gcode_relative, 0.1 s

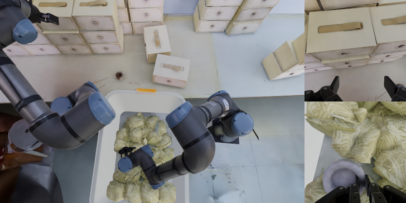R -253 110 -152, 0 0 -100, 35 -94 0, 15. L 375 529 411, 47 -1 -88, -2 -100 0, 87. Camera -200 -15 1087, 31 2 -95, 9 -100 1

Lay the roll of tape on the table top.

T1 G91 G1 X0.0 Y0.0 Z0.0 A0.0 B0.0 C0.0 S0.3
T2 G91 G1 X0.0 Y0.0 Z0.0 A0.0 B0.0 C0.0 S87.4
